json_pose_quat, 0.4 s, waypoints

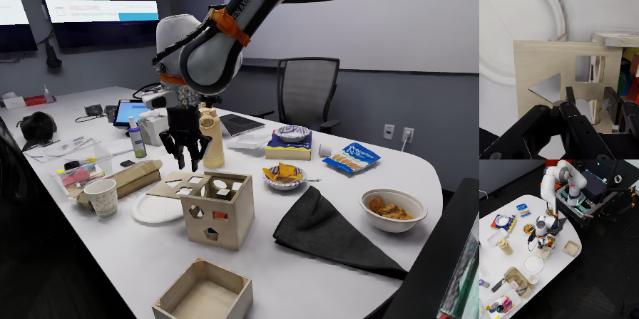R 640 231 182, 11 2 -99, -89 -45 -11, 35. Camera 68 550 483, 68 -60 -42, -68 -73 -8
{"arm": {"position": [0.640, 0.231, 0.182], "rotation": [0.037, -0.851, 0.522, -0.045], "gripper": 0.035}}

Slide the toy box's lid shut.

{"arm": {"position": [0.697, 0.269, 0.172], "rotation": [0.038, -0.848, 0.527, -0.038], "gripper": 0.036}}
